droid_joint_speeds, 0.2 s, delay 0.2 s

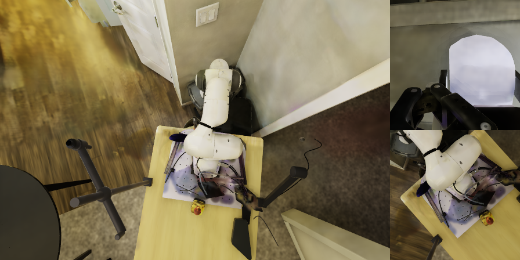R joints 3 82 -6 -92 -24 177 -5, 552 -11 -326, 8 -11 -99, -53 84 -13, 75. Camera -108 66 1208, 19 3 -98, 13 -99 0

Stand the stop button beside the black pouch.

[0.03, -0.28, -0.01, -0.30, -0.02, 0.02, 0.02, 0.00]
